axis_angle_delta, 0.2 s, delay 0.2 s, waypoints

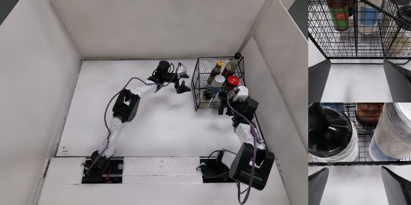R 307 -379 94, 86 1 -51, 1 -100 1, 91. L 455 -168 114, 1 -99 -15, -100 -1 2, 92. Camera -147 33 940, 49 0 -87, -1 -100 -1

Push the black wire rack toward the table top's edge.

right position: 4.4 0.5 1.3; rotation: -0.26 -0.96 -0.06 7.6
left position: 0.0 0.0 0.1; rotation: 0.13 -0.87 0.47 0.7
